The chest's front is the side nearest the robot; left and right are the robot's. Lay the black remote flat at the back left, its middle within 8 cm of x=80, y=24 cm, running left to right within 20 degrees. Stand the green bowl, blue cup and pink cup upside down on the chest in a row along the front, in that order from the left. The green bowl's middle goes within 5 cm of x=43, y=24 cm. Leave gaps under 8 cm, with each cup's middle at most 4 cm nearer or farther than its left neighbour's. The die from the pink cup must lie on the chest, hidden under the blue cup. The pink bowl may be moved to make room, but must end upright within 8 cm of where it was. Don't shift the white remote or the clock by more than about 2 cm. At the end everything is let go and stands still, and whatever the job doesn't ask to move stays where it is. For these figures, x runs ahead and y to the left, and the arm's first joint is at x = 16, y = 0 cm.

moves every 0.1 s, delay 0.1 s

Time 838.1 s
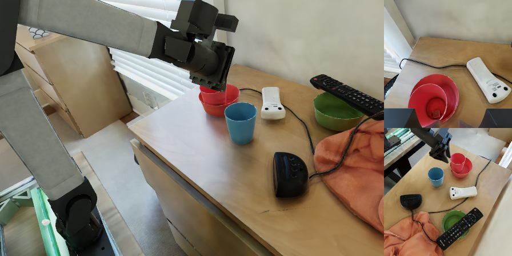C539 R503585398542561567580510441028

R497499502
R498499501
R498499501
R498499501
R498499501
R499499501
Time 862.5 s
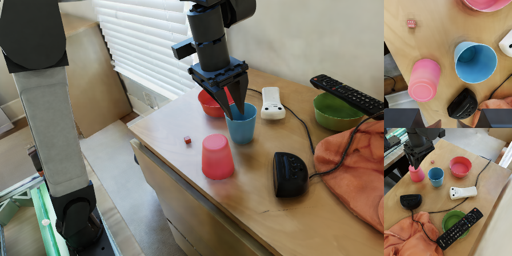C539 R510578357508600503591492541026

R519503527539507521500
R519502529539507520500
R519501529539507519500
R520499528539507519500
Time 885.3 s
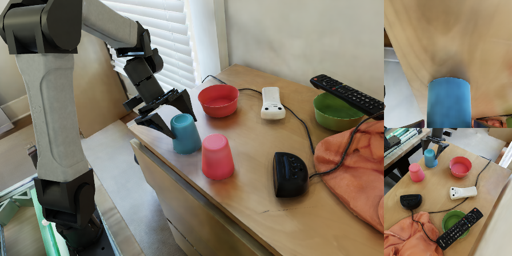C539 R479599377538586466568499573075

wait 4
R500482504503500499500
R499463509507500498500
R498449511508500498500
R499439515511500498500
R506441512513501500494
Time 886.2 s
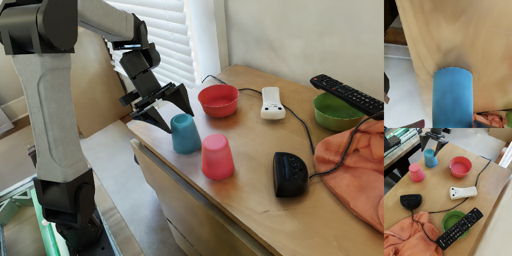C539 R478591377538585464568500573075

R513448508514501502494
R534461506521503505479
R555470505529504507482
R572478502533504510474
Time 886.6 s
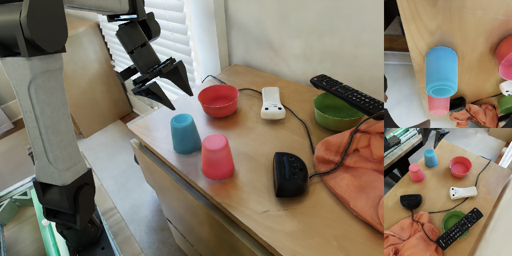C539 R484579379536590475571491570048

R575482501534501512491
R574496504533499515484
R572507509533497517500
R570513515534497517500
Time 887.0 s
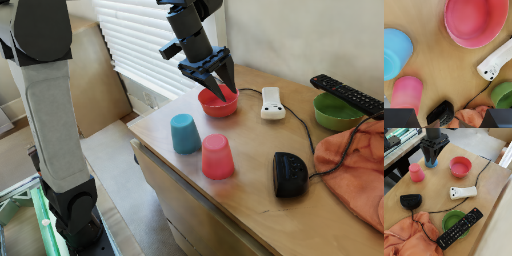C539 R511578375526596503581476554024

R568519516535497517505
R561515516535498515500
R558509516535499512500
R551506516533499511500
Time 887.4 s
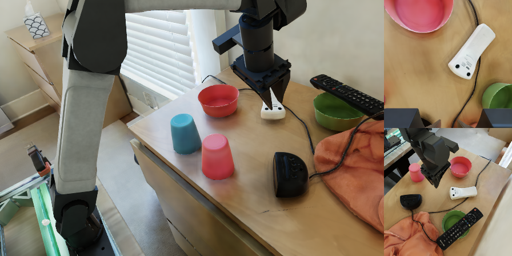C539 R535587374512594532588475540025

R547507514531500510500
R544508511530502510500
R544508508529504510500
R536507507524503508500
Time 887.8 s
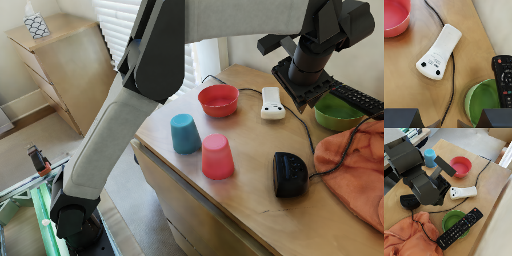C539 R551594375504582557593476528025

R529506507519502506500
R515498507513501503500
R509492507509500500500
R505488504506500499500
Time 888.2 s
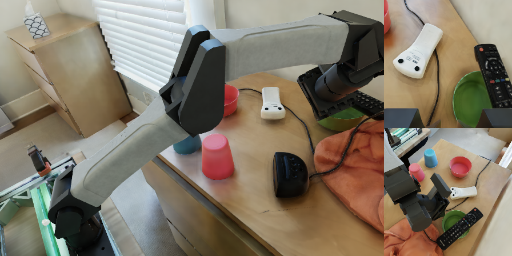C539 R559599375501572569596480520025

R505488503505500498500
R503492501504500499500
R503494500
R503495500
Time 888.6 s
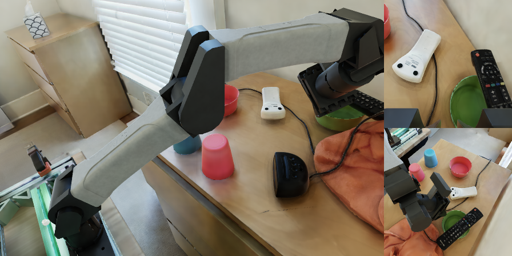C539 R560597376501570571596478520025

R503495500
R503497499
R502500498
R501501498
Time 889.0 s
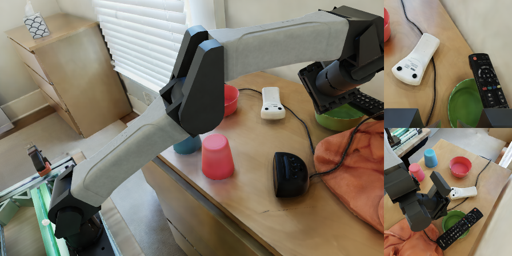C539 R560596377501569573595477520025

R501501498
hold
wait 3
R499511505499500501500
R498521511
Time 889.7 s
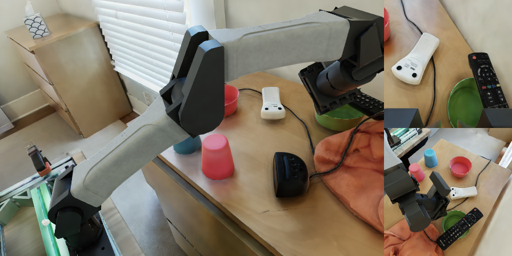C539 R561596377502568573595476520025

R496529517497500502500
R490534518496500505500
R490522520497500504500
R491514518499500504500
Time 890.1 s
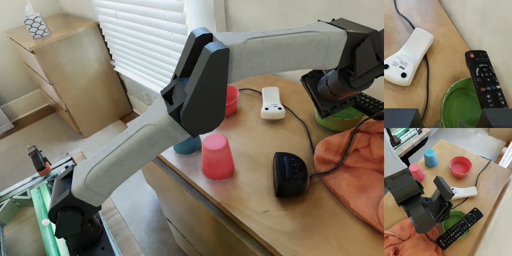C539 R563601380504568573595474519025

R492510510499500504500
R494509504499501503500
R496507503499500502495
R495506502498500502495
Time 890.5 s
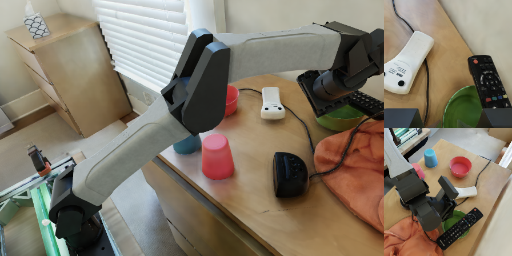C539 R563603383504568573595475519023

R494505502498500503493
R494505502498500502493
R496504503499500501495
R497502503499500501495
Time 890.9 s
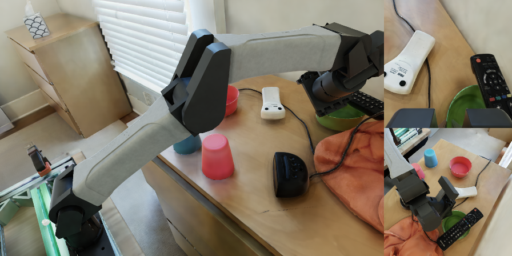C539 R562603383503568573595476519009

R496502501499500501495
R498501500499500500496
hold
R498501499
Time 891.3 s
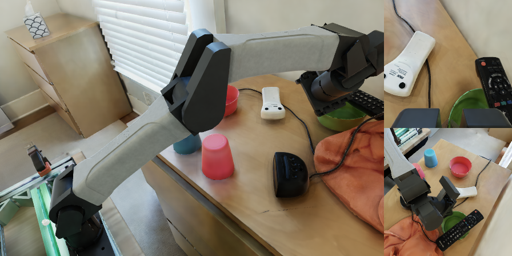C539 R562604384503568573595476519003

R498501499499500501507
hold
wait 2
R497480499501500497500
R496460499502500492500
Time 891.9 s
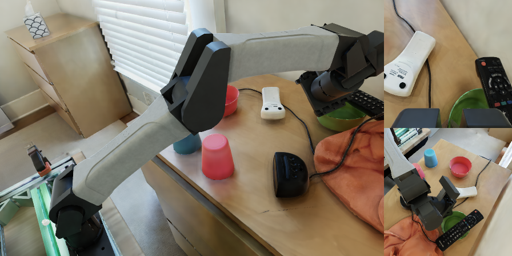C539 R561604384503569573595477519003

R492463497502500493500
R493464498503500492500
R493485498503499496500
R491504498502499500500
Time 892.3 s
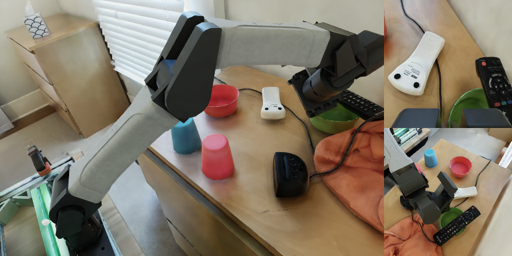C539 R556603382502571571596478519003

R496502500
R497500500
R498500500
R498500500
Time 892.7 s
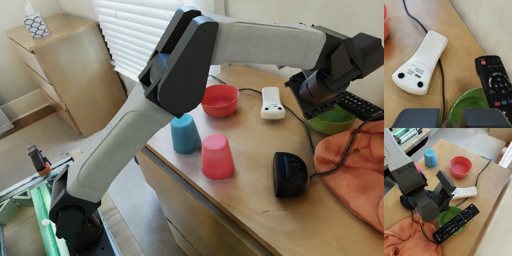C539 R555604382503570571595477519003

R498499500
R498499500
R498499500
hold
hold
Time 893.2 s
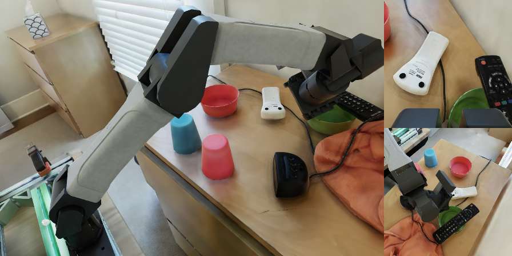C539 R555604382502570572595477520003

hold
hold
hold
R500499500500501500522
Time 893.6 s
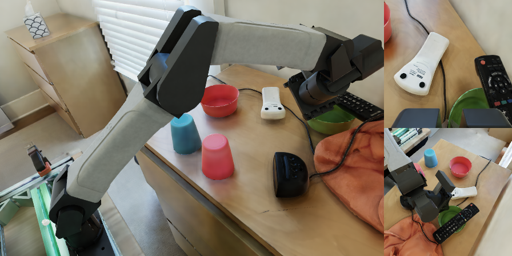C539 R554604382502569572595477520002

R500499500500501500522
R502497500500501499513
R507491502501500497500
R506491502501500497500
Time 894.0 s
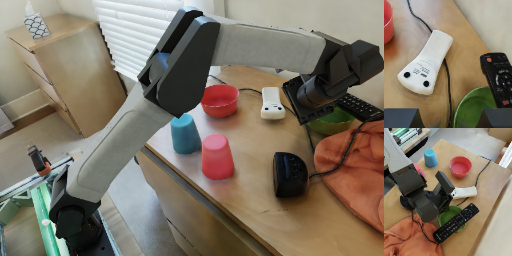C539 R553606381500570572596480520024

R506491502501500497500
R506491502501500497500
R506491502501500497500
R505493501
R503495501
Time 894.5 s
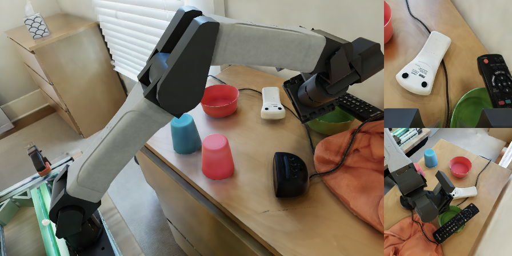C539 R554605382501569572596479519024

R502497500
R501498500
hold
hold
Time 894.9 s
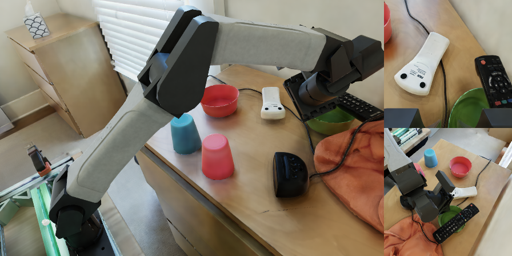C539 R554604382501569572596478519024

hold
R501491494501500499500
R502482488501499498500
R498474485498498497506
R498465481496498494506
R496449495492495484525
R493438511488493475521
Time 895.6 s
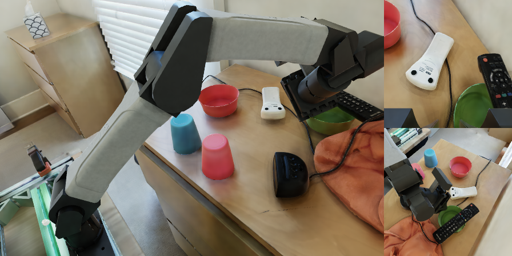C539 R552599378501571570596479521036

R493432523484494474527
R491436533482496476514
R517484518482501483508
R544527497483506488500
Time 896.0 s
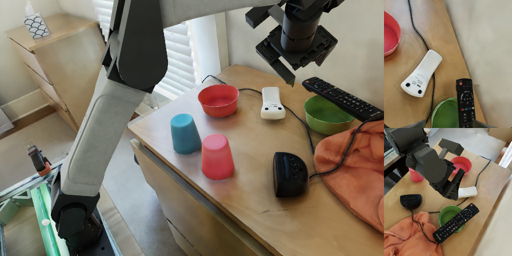C539 R551574388517577562584456532069

R558563471484509492500
R559592454483509496500
R540572465487506498500
R522542484492503499500
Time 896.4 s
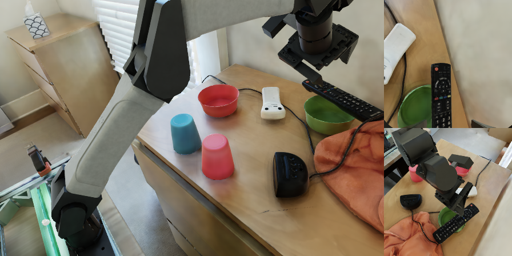C539 R569581384534578552578446530068

R508522498496500499500
R502516507
R499519505497498502500
R497521503497499503500
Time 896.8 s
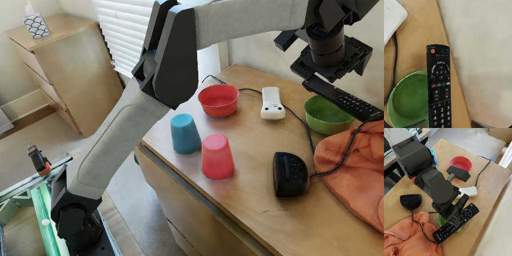C539 R573584380538578549577444529068

R498520502497499503500
R498521501497499503500
R498521502497499503500
R498518501498499503500
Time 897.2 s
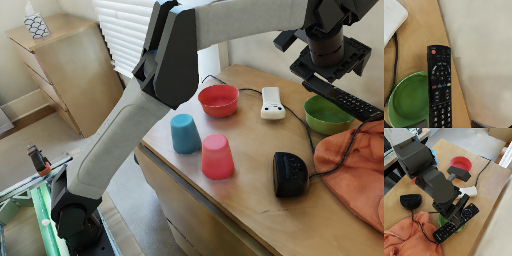C539 R573586381538579549577444530068

R499512500
R499503499
hold
hold
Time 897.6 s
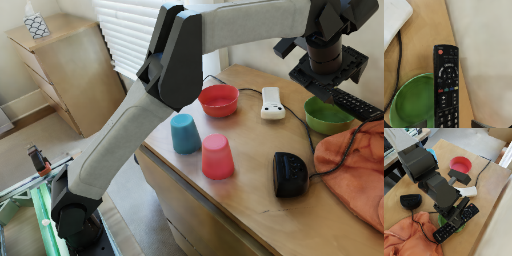C539 R573590381536580548578446532068

hold
hold
R500498499
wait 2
R500498500
R500498500
hold
R502504505500499500500
R504510511500497499500
R508519515
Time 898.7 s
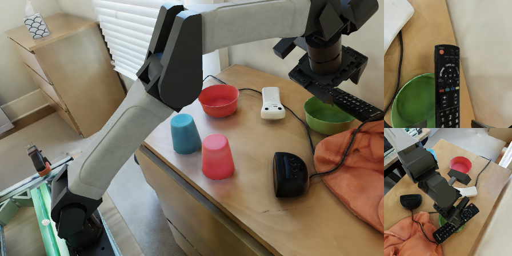C539 R573590381535580548578447532068

R509529518
R508531518
R508528516500499501500
R507515511
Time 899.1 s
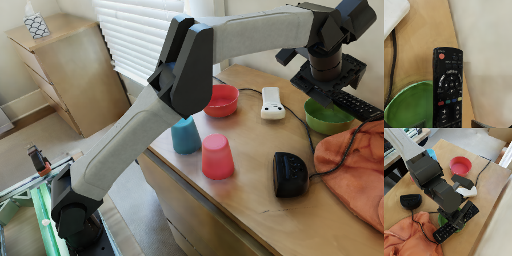C539 R575597385535580548578447533068

R504506506
R502502504500501500461
R501502504500501500461
R501504504500500500475
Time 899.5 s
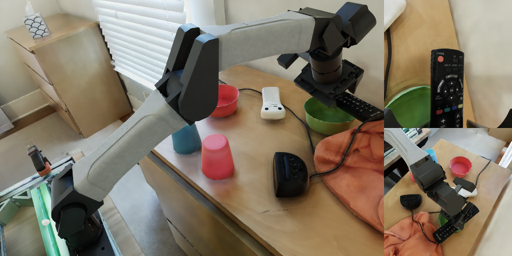C539 R577599386535580548577446534046

R501505504500500500491
R501505503500500500491
R500505502500501500491
R499505502
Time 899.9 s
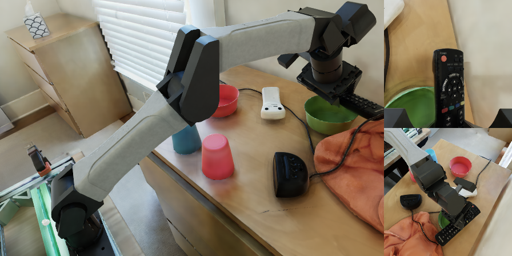C539 R577599387535580549577446534038

R498505500
R497505499
R497505497
R497504497
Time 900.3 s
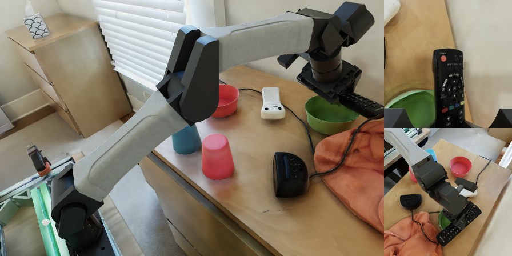C539 R578599388536579549576445533038

R496504497
R496504497
R497504497
R497503497
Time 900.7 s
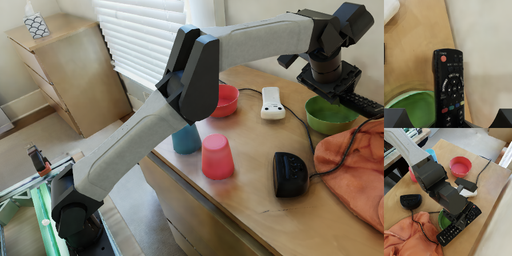C539 R578599388537579549576444533038

R497503498
R498503498
R498503498
R499503498
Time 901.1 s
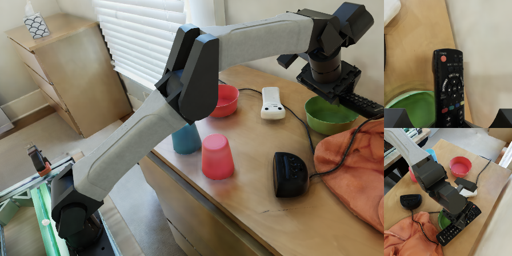C539 R577599388536579549577445533038

R499503499
R499502499
R500502499
R500502499
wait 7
R496482497501500499490
R492462495501500498490
R489452493502499497490
R491443493503499494490
R499452499503499493490
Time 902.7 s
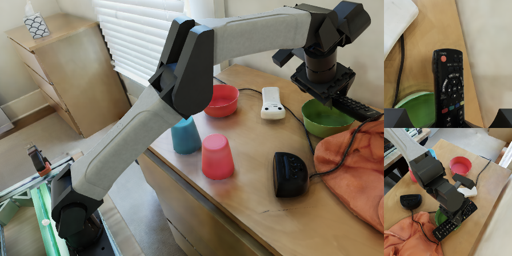C539 R571599385530584546581452534038

R506461503504499492490
R512461506505498490490
R513461506505498490490
R513461506505498489490
R513460506505498489490
R513461506505498490490
R513461506504498489490
R513461506504498489490
R512462505504499490490
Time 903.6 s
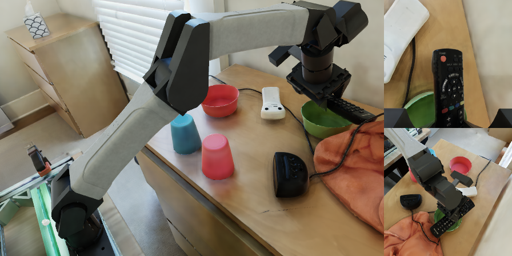C539 R569598384528585545582455534037

R510464505504499491490
R509470504503499492490
R505481502502499495490
R502496500
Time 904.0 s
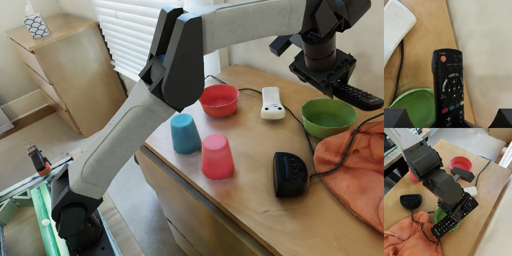C539 R571589385534581548578447533037

R500507500
R499510499
R499510499
R499510499
R499510499
R499510500
R499510500
R499510500
R499509500
R495502509500500500490
R492496518501500499490
R478488533502501498490
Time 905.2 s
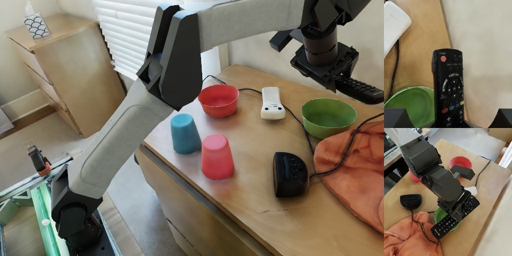C539 R572586385536579549576444533037

R462483547
R448473558502500499490
R446456563504500495490
R451436562507500490490
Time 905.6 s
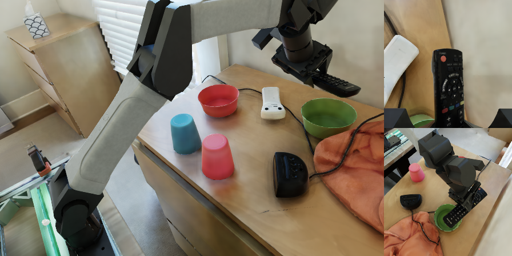C539 R562588401534579551576445535037

R457427558508500488490
R457452553504499492490
R457477551500499495490
R456484550499498496490
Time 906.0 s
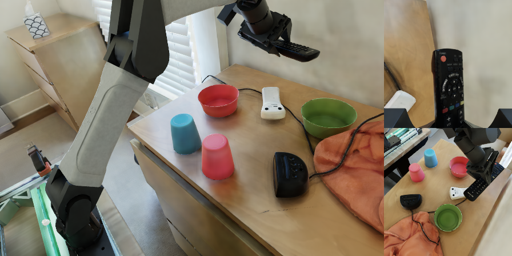C539 R547575424536574557569438538037

R459485552500498495490
R468498550501498495490
R475509546502498495490
R480542532498498500490
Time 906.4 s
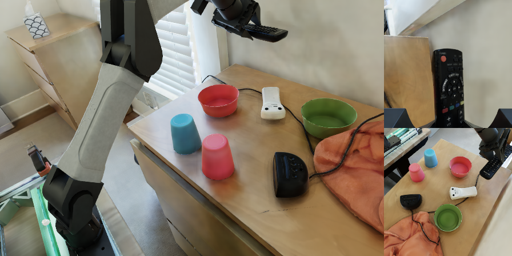C539 R533570443535571561562433542037

R482568522495498505490
R484586512492499508490
R486598507491498510490
R491585506493499509490
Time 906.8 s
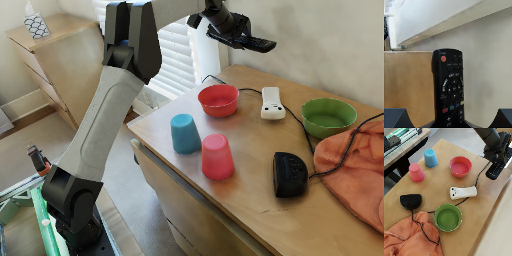C539 R530584451533571563561433544037

R492566508496498507490
R499539510499499503490
R504522510501500500490
R505509505
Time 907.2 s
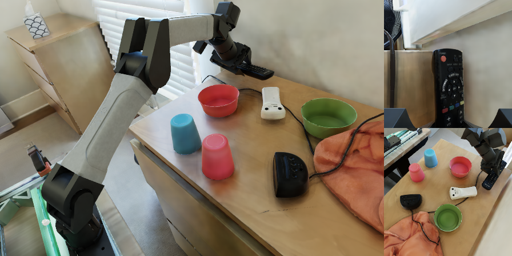C539 R529605453527576559564440548037

R504500500500501499490
R501497499
R500498500
R501496501
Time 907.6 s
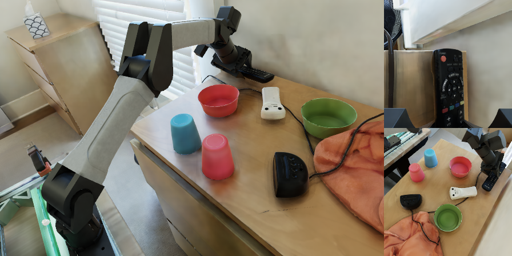C539 R529607453527576559564440548037

R501496501
R501497501
R501497501
R501497501
R500498501
hold
